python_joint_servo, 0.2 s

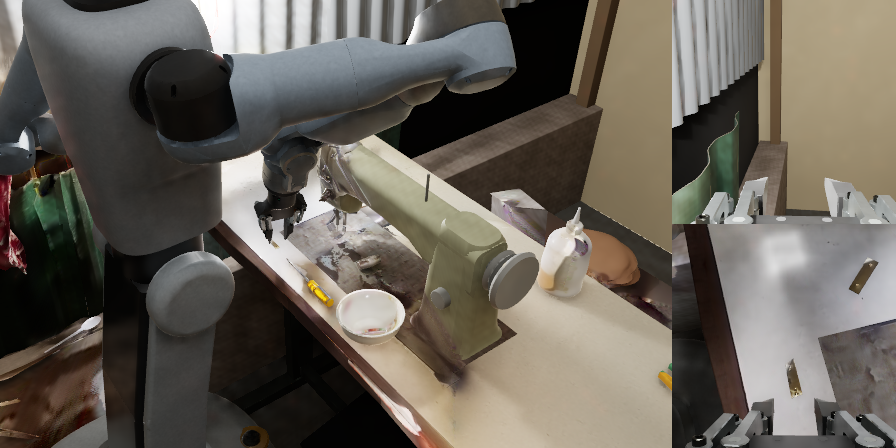R joints -141 -66 74 130 102 -23 32, 235 13 35, 9 33 -94, 97 -26 0, 29. L joints 81 -62 -24 -117 -28 11 -21, 514 286 133, 98 7 -21, 7 -100 0, 42. Camera -339 -950 909, 48 64 -60, 80 -59 0
right.servo_j([-2.467, -1.157, 1.293, 2.270, 1.772, -0.407, 0.558])
right.gripper.move(0.029)
left.servo_j([1.416, -1.089, -0.426, -2.046, -0.481, 0.189, -0.372])
left.gripper.move(0.042)

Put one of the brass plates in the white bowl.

right.servo_j([-2.499, -1.211, 1.337, 2.241, 1.835, -0.403, 0.610])
right.gripper.move(0.027)
